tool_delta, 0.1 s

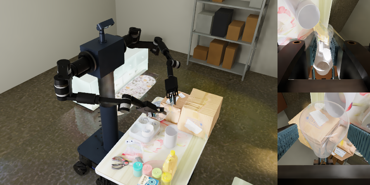R 153 1085 1310, 65 68 34, -76 54 37, 77. L 261 1113 1482, 4 56 -83, 72 -59 -37, 19. Camera 1400, 0 56 83, 100 0 0

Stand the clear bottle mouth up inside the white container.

R496500488500500500501 L500500500500500500495
